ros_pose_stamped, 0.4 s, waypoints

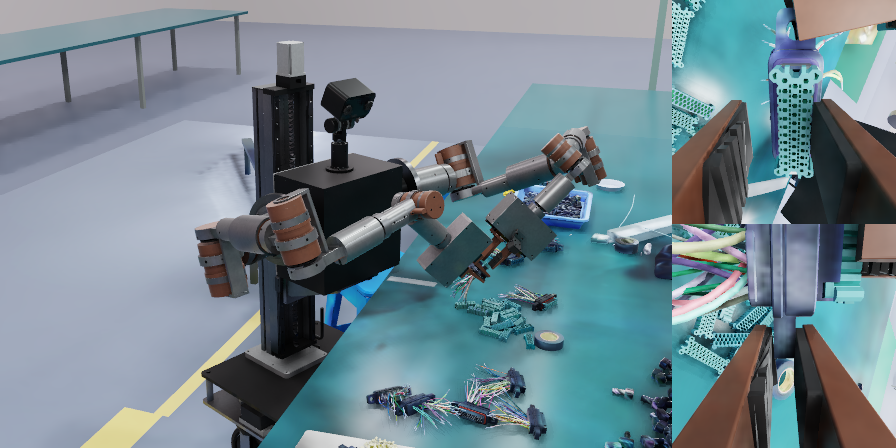R 513 4 140, 23 70 -68, 39 57 72, 8. L 493 63 154, -40 -56 -72, -40 -60 69, 25. Base. Camera 1446 -1395 861, -66 67 -34, 71 70 0
right_pose: {position: {x: 0.5134, y: 0.0042, z: 0.1404}, orientation: {x: 0.235, y: 0.886, z: 0.400, w: 0.026}}
right_gripper: {position: 0.0081}
left_pose: {position: {x: 0.4934, y: 0.0631, z: 0.1542}, orientation: {x: 0.887, y: -0.274, z: -0.118, w: 0.352}}
left_gripper: {position: 0.0253}
base: {forward: 0.0000, left: 0.0000, turn_left: 0.000}

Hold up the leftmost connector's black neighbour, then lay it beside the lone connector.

right_pose: {position: {x: 0.5155, y: 0.0082, z: 0.1480}, orientation: {x: 0.240, y: 0.881, z: 0.407, w: 0.027}}
right_gripper: {position: 0.0000}
left_pose: {position: {x: 0.5011, y: 0.0738, z: 0.1738}, orientation: {x: 0.881, y: -0.274, z: -0.125, w: 0.366}}
left_gripper: {position: 0.0260}
